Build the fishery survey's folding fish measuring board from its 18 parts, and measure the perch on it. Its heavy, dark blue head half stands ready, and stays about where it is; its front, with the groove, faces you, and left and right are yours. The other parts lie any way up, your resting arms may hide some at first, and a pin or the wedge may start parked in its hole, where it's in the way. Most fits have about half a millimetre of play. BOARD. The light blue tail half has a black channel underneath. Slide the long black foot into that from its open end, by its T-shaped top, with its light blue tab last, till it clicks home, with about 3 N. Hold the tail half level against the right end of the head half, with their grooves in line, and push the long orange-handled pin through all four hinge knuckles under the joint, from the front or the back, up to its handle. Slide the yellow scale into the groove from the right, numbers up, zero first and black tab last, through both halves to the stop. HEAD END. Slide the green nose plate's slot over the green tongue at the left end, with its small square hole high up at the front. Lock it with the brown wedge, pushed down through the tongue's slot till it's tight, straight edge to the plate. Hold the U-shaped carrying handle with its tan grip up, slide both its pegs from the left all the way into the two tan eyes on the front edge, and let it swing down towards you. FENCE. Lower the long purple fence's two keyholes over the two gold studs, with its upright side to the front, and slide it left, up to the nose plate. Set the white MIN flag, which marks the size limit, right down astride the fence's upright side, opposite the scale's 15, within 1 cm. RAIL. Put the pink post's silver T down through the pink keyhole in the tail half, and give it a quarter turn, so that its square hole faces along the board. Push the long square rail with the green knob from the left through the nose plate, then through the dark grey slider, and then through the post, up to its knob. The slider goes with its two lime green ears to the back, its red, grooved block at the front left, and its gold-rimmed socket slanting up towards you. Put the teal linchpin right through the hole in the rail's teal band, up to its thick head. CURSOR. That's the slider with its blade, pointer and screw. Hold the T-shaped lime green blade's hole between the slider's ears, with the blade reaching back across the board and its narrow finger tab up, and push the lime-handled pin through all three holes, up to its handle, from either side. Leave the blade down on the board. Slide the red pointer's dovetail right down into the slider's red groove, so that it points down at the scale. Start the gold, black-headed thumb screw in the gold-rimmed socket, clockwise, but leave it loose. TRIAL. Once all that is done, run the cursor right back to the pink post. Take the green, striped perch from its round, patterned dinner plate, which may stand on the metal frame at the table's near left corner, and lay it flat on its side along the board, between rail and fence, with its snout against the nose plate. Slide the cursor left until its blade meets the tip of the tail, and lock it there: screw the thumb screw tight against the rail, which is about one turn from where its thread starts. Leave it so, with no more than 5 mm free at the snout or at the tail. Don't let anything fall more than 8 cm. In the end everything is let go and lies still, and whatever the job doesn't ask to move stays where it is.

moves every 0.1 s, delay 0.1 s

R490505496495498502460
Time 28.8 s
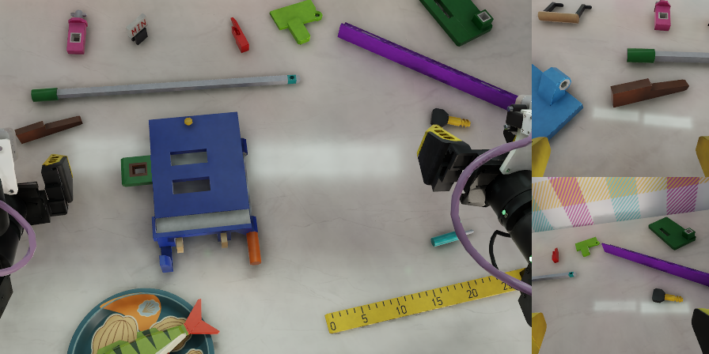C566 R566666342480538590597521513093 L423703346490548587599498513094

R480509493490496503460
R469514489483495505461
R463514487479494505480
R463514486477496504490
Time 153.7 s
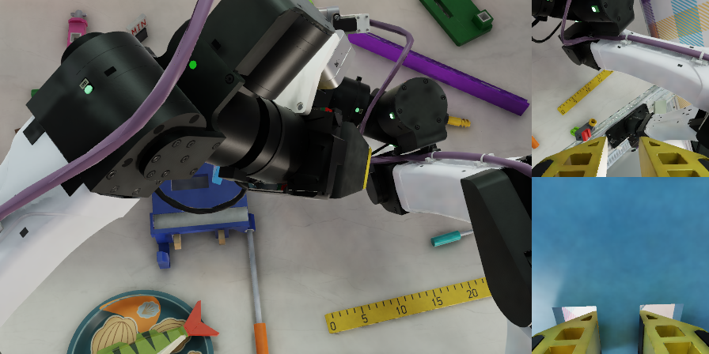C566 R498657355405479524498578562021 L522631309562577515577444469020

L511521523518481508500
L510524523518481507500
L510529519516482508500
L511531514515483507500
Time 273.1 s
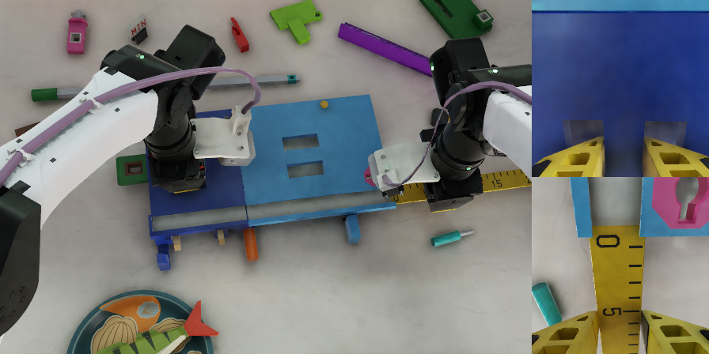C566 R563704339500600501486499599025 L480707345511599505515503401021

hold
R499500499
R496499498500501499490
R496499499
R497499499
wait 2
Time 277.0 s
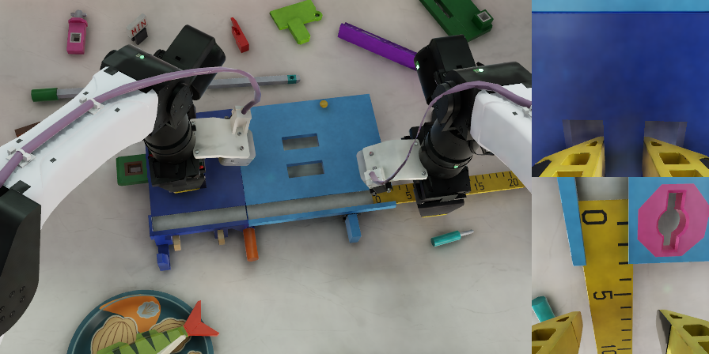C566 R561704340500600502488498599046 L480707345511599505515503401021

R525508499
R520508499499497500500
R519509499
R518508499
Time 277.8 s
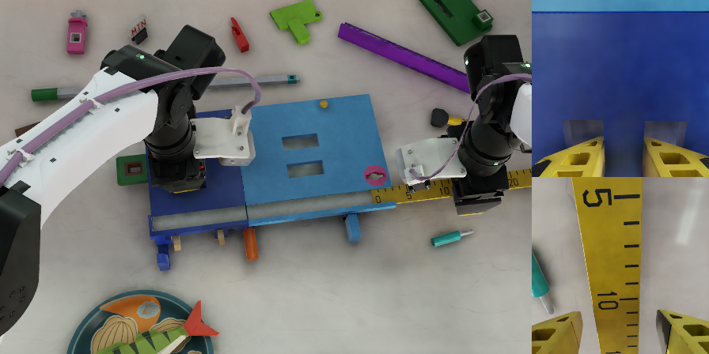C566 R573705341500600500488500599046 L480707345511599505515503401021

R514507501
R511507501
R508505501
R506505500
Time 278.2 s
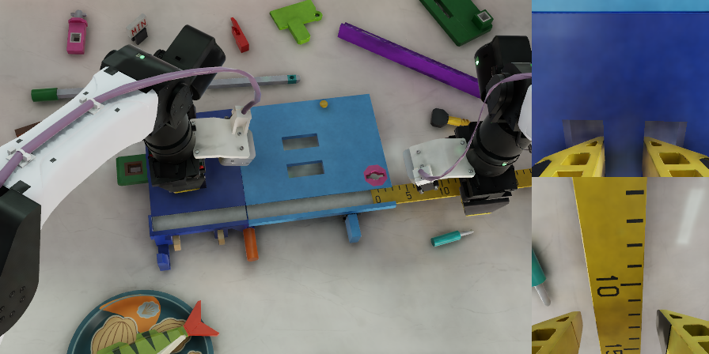C566 R575706341500600500488500599046 L480707345511599505515503401021

R505504500
R505504500
R505504500
R504504499
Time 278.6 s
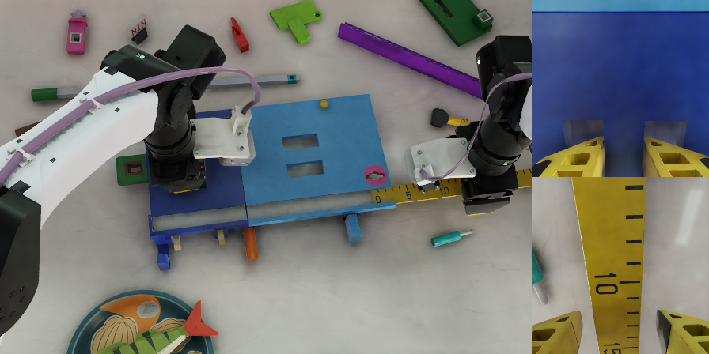C566 R576706342500600501487499599046 L480707345511599505515503401021

R502504499
R500502499
hold
hold
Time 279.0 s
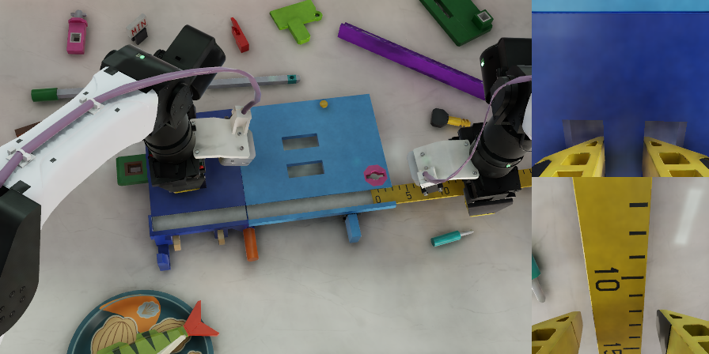C566 R577707342500600501487499599046 L480707345511599505515503401021

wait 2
R499501499500500500495
R499501499500500500495
R499500500500500500495
R500499501500500500495
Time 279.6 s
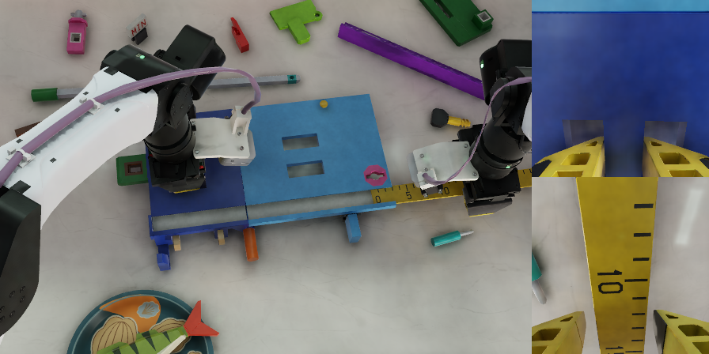C566 R577707341500600500487500599042 L480707345511599505515503401021

R500499501500500500495
R500499501500500500495
R500499501500500500495
R500499501500500500495
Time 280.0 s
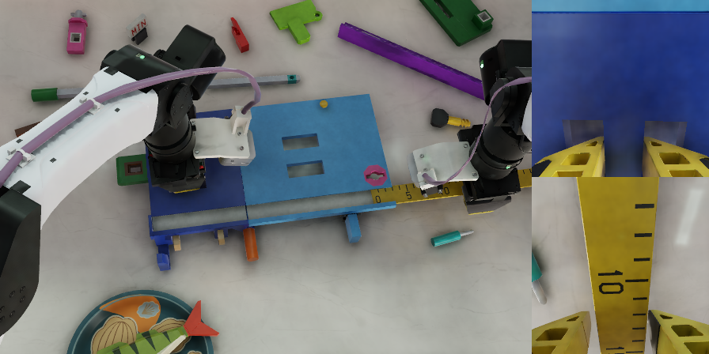C566 R577707341500600500487500599035 L480707345511599505515503401021

R500499501500500500495
R500499501500500500495
R500498501501500500495
R500498501501500500495
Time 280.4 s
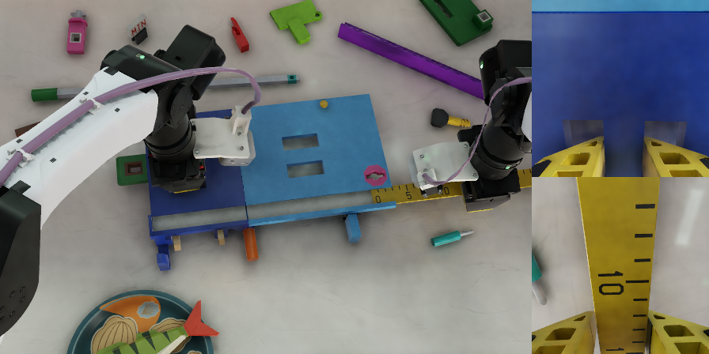C566 R577707341500600500487500599028 L480707345511599505515503401021

R500498501501500500495
R500498501501500500495
R500498501501500500495
R500498501501500500495
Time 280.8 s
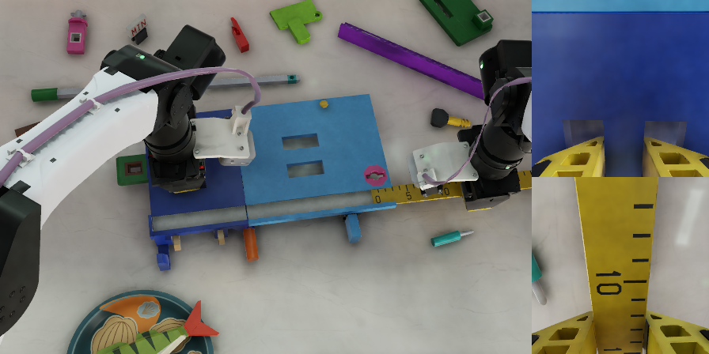C566 R577707341500600500487500599025 L480707345511599505515503401021

R500498501501500500509
hold
R500498501
hold
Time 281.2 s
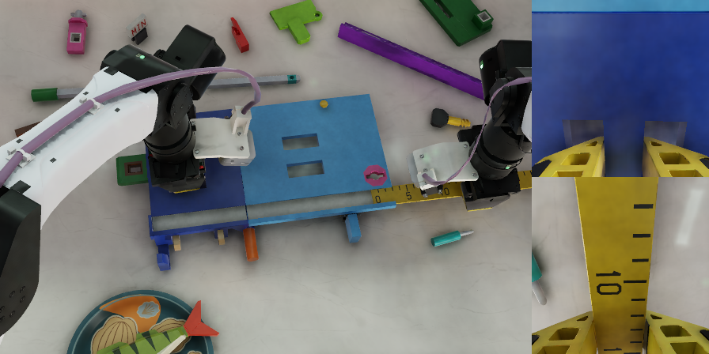C566 R577707341500600500487500599025 L480707345511599505515503401021

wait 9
R493499500
R486500499500499501500
R482500498
R478500497
R479500497
R479501496
R482501495
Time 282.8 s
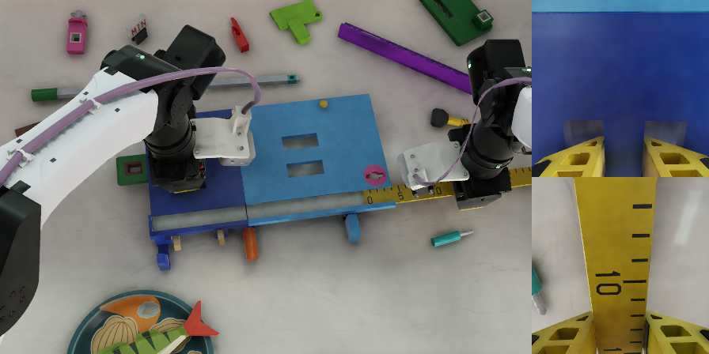C566 R574707341501600501485499599026 L480707345511599505515503401021

R480501494
R481501495
R481501495
R481501495
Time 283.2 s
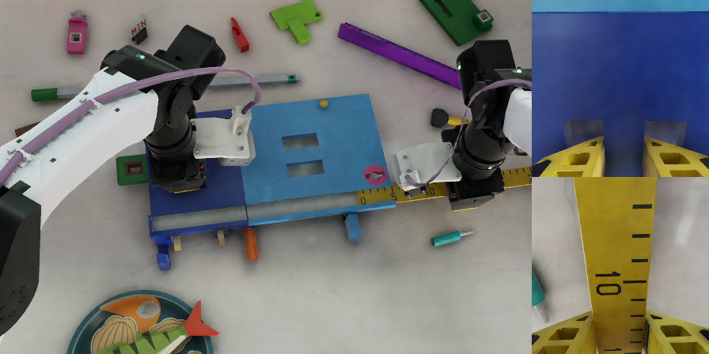C566 R571707341501600501486499599026 L480707345511599505515503401021

R480501494
R481501494
R484501495499501503500
R487501496499501503500
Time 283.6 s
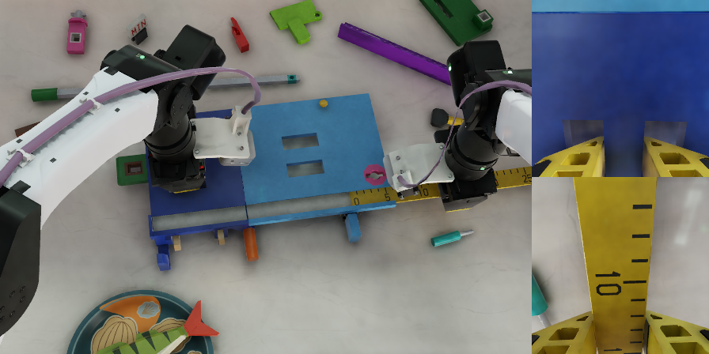C566 R569707341501600501486499599026 L480707345511599505515503401021

R488502496499500503500
R488501496
R488501496
R489502496
R492502497
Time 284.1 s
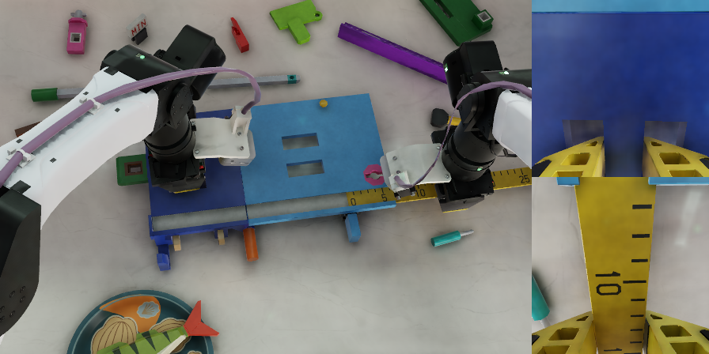C566 R568707340501600501486499599026 L480707345511599505515503401021

R495501497
R497501498
R498501498
R498501498
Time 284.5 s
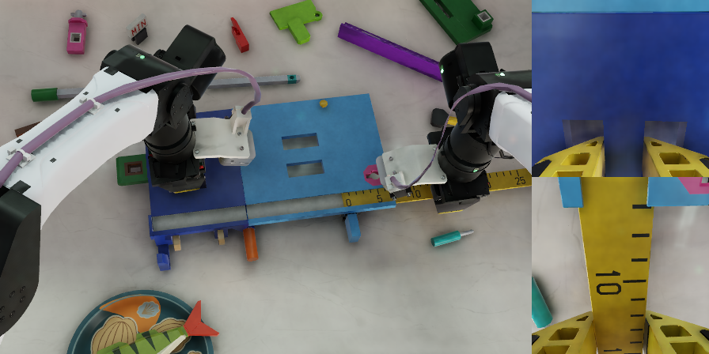C566 R566707340500600501486499599026 L480707345511599505515503401021

R499501499
R499501498
R499501499
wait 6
R495501498
R490500498
R485500497
R481500497
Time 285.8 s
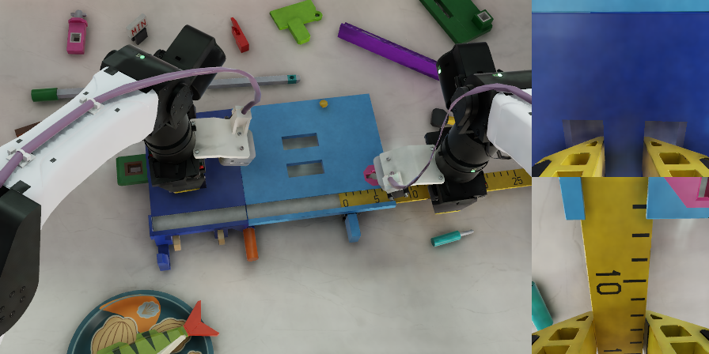C566 R565707340499600501486499599026 L480707345511599505515503401021

R486500498
R489500498
R494500499
R495500500
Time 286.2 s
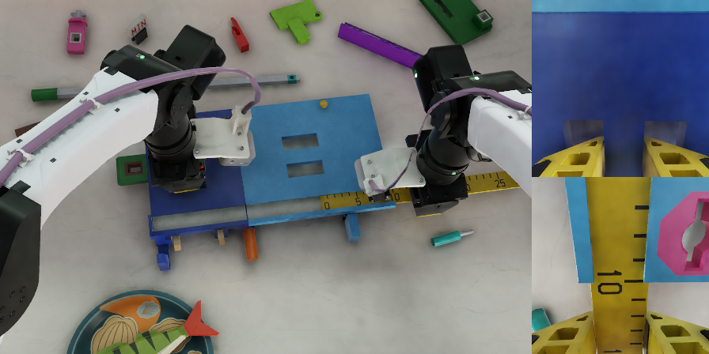C566 R558707339497600500485499599026 L480707345511599505515503401021

R498500500
R499500500
R500501501500502497500
R500501501500502497500
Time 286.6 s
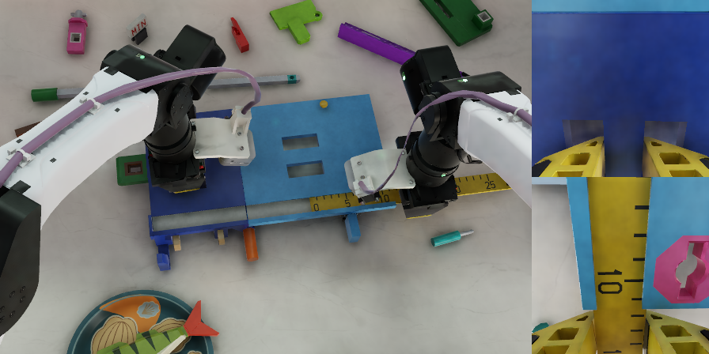C566 R555707338496600500485499599026 L480707345511599505515503401021

R502501501500502497500
R505501502500502496500
R507501502500501496500
R507501502500501496500
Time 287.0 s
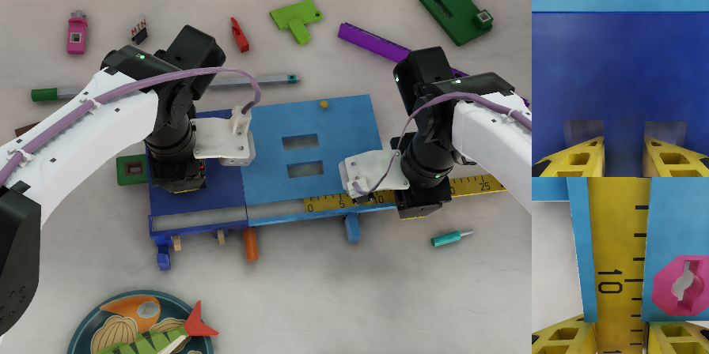C566 R553707338496600500485499599026 L480707345511599505515503401021

R508501502500501496500
R507501502500501496500
R507501502500501496500
R507500502500501496500
R507500502500501496500
R507501502500501497500
R506500502500501497500
R505500502
R505501502
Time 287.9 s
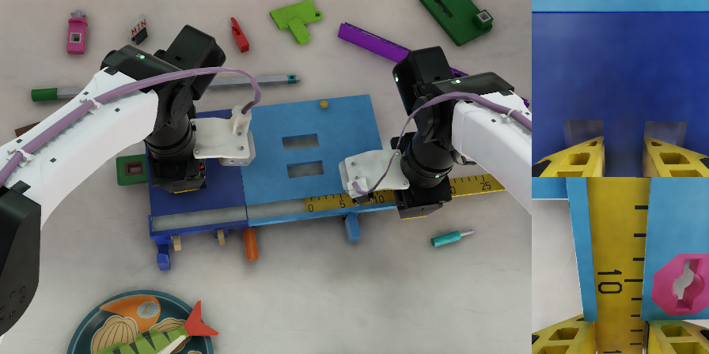C566 R554707338497600500485499599026 L480707345511599505515503401021

R504501501
R503501501
R502501501
hold
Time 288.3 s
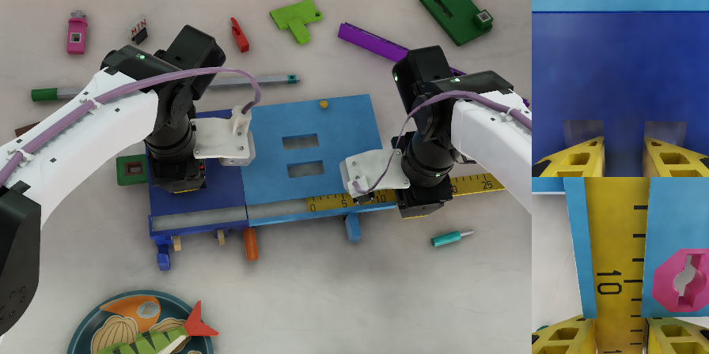C566 R554707338498600500485500599026 L480707345511599505515503401021

hold
R501500500500500500490
hold
R500500500500500500514
R500500500500500500514
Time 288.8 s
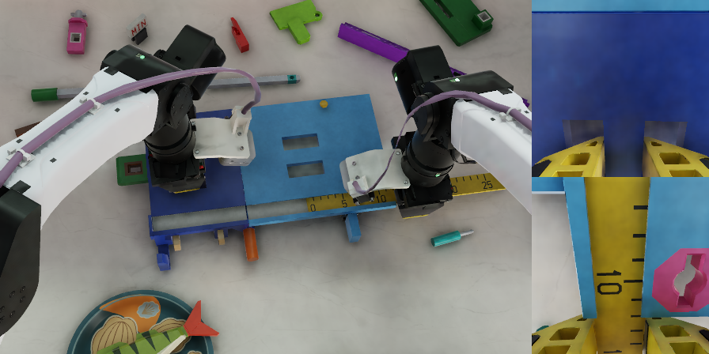C566 R554707338498600500485500599027 L480707345511599505515503401021

R500500500500500500510
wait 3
R507495501
R516489502
R530486504
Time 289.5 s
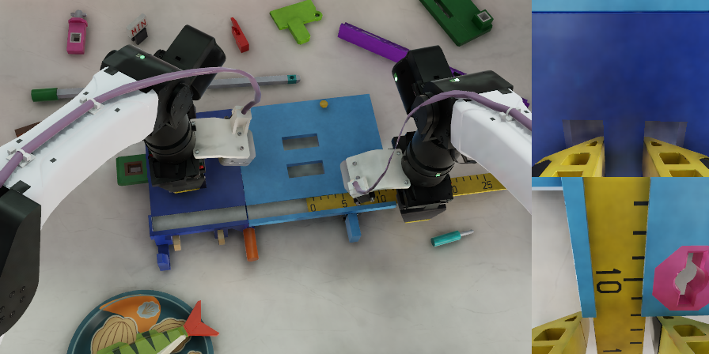C566 R555707338499600500486500599038 L480707345511599505515503401021

R540484504500500499500
R530487501
R530487500501496499500
R533487501501495500500
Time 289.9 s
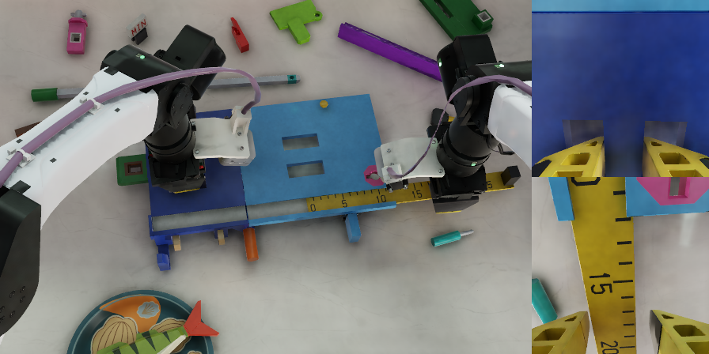C566 R566705340500600500491500600038 L480707345511599505515503401021

R525487501501495500500
R531486503502496500500
R529488502501495500500
R526490501501495500500
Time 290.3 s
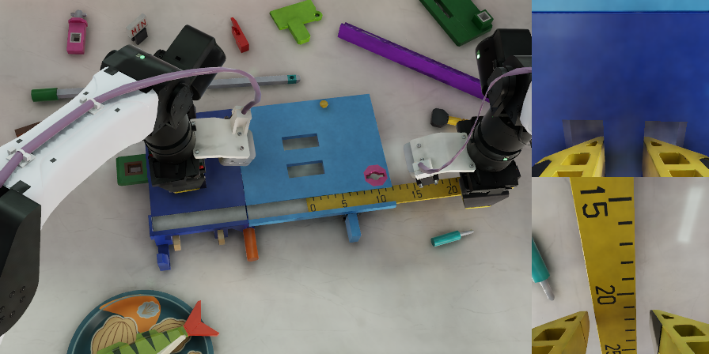C566 R575703342500600500490500600038 L480707345510599505515504401021

R526492501501496500500
R522495499500496500500
R519496499499496500500
R516497499499496500500
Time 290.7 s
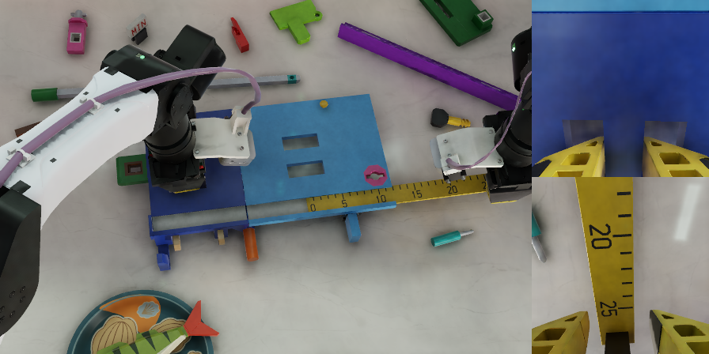C566 R583701343500600502490498599038 L480707345510599505515504401021

R514499499499496500500
R511502498498497500500
R510504498498497500500
R510504498498497500500
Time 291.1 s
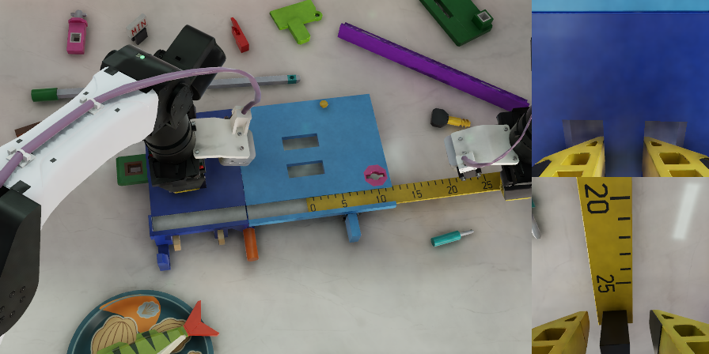C566 R587700344500600502489498599038 L480707345510599505515504401021

R510504498499497500500
R509503499
R506502499
R504502500
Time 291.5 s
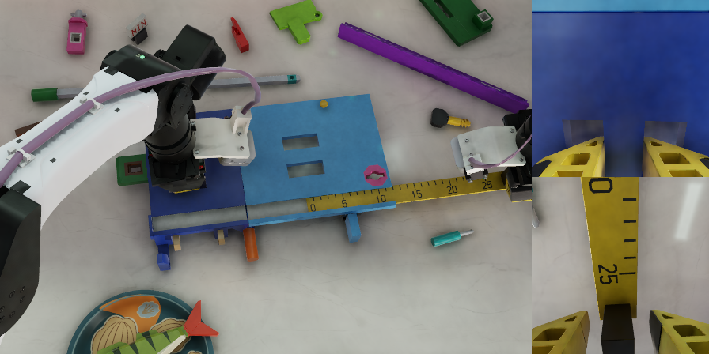C566 R590701344500600501488499599038 L480707345510599505515504401021

R503502500
R503502500
R503502500
R503501500
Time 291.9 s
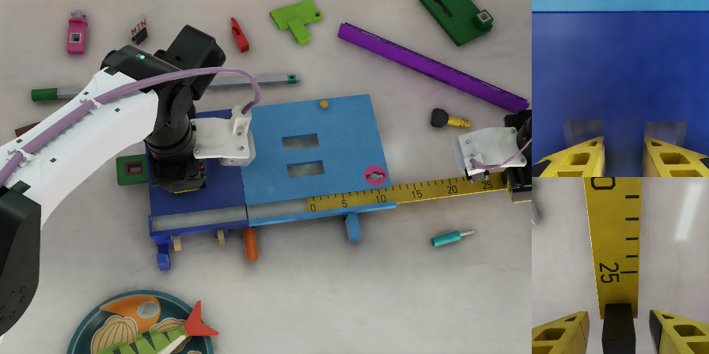C566 R590702343500600501487499599038 L480707345510599505515504401021

hold
hold
hold
hold
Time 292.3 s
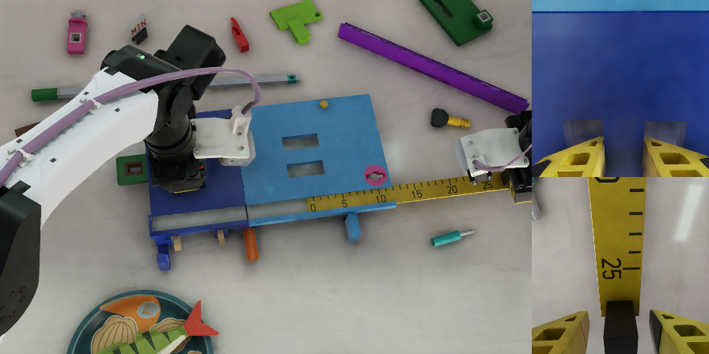C566 R590702343500600501486499599038 L480707345510599505515504401021

R500501501500500500495
R500501501500501500495
R500500501500501500495
R500499501500501500495
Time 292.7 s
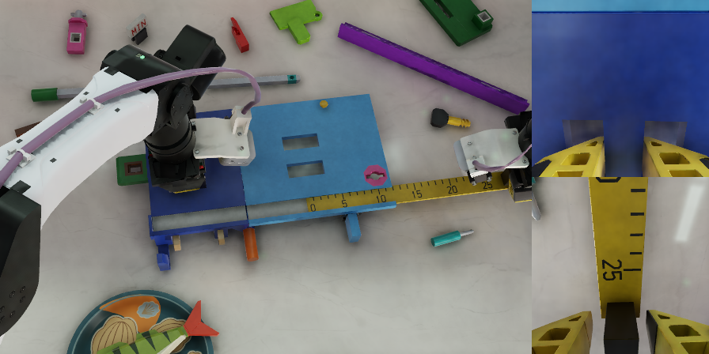C566 R590702343500600500486500599033 L480707345510599505515504401021

R500499501501501500495
R500499501501501500495
R500499501501500500495
R500499501501500500495
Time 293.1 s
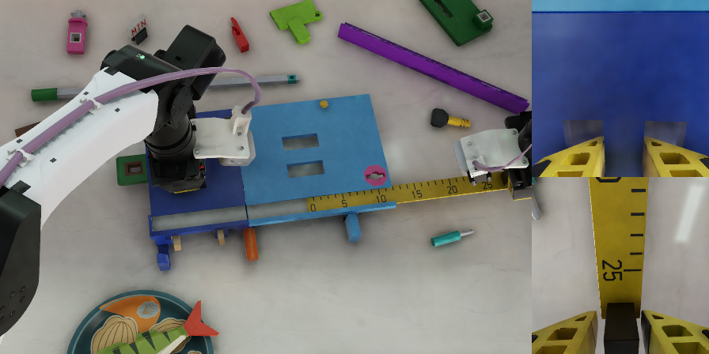C566 R590702343500600500486500599026 L480707345510599505515504401021

R500499501501500500495
R500499501501500500495
R500499501500500500495
R500499500500500500495
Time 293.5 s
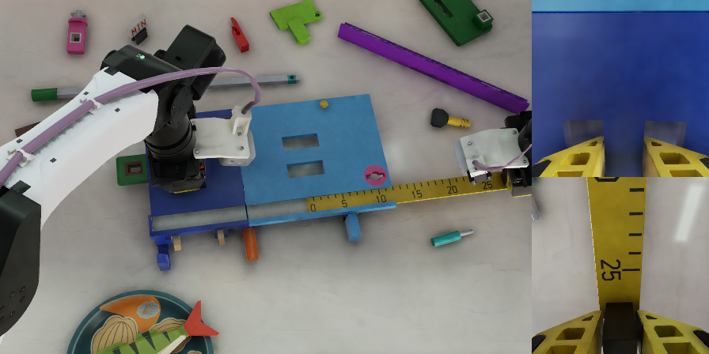C566 R590702343500600500486500599019 L480707345510599505515504401021

R500499500500500500495
R500499500500500500495
R500499500500500500495
R500499500500500500495
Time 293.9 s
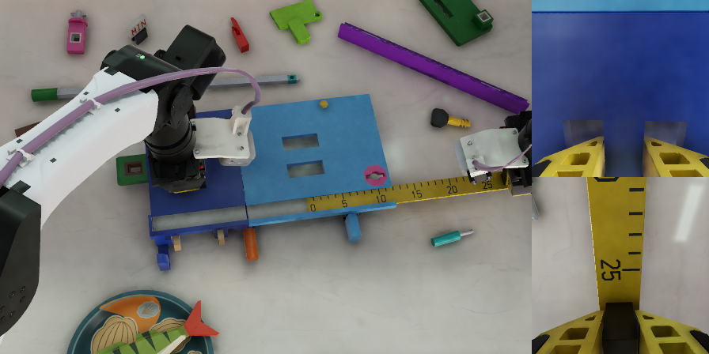C566 R590702343500600500486500599017 L480707345510599505515504401021

R500499500500500500509
hold
hold
hold
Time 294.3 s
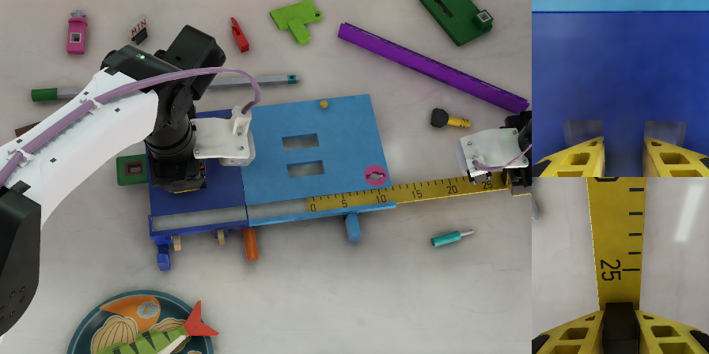C566 R590702343500600500486500599017 L480707345510599505515504401021

R492500499
R484500499500499501500
R479500498
R475500497
R478500496
R478500495
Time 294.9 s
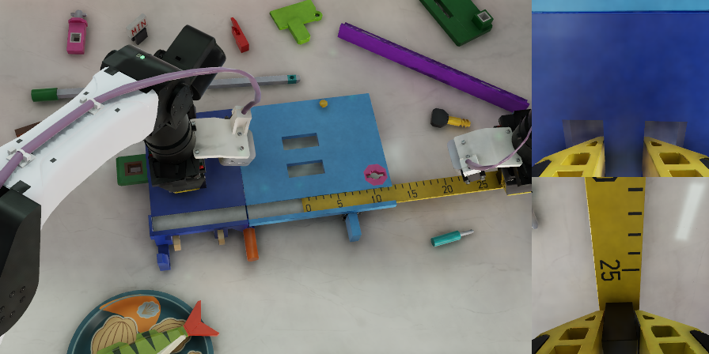C566 R589702344502600500486500599017 L480707345510599505515504401021

R476500494500500503500
R473500494500500503500
R474500494501500504500
R474500494501500504500
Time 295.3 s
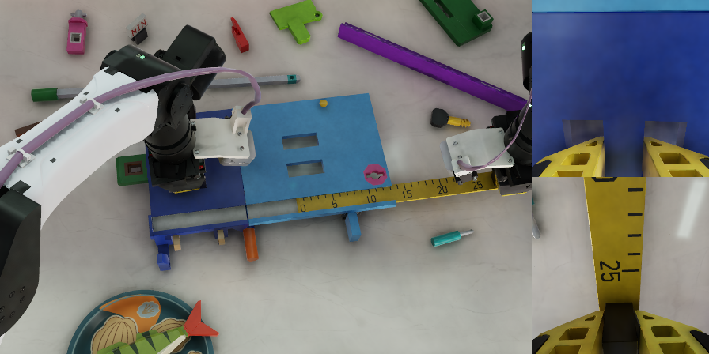C566 R587702343503600500486501599017 L480707345510599505515504401021

R474500494501500505500
R474500495501499505500
R475500495501499505500
R477500495501499505500
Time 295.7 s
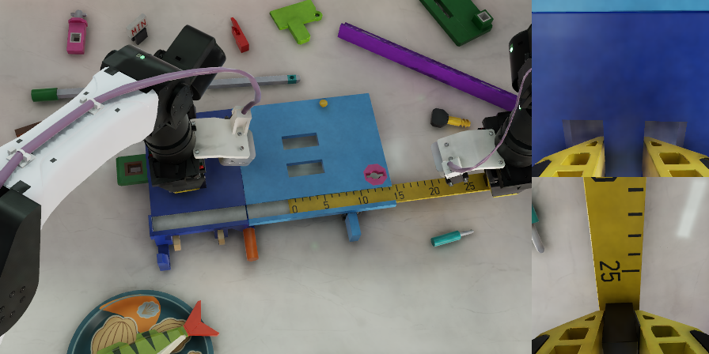C566 R584702343504600500487501599017 L480707345510599505515504401021

R479500495501499505500
R481500495501499505500
R481500496501499505500
R482499496500499505500
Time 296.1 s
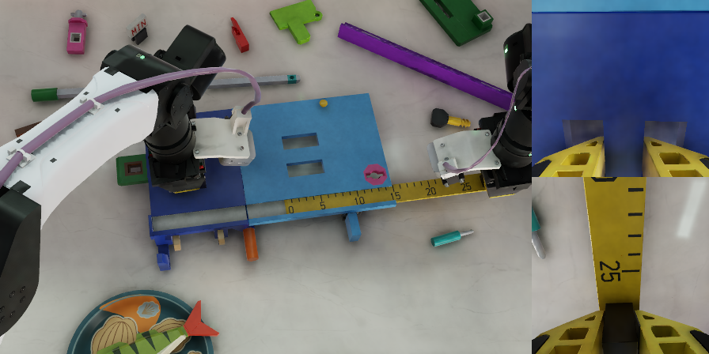C566 R583702343504600500487501599017 L480707345510599505515504401021

R482499496500499505500
R484499496500499505500
R488500497500500504500
R493500498500500503500
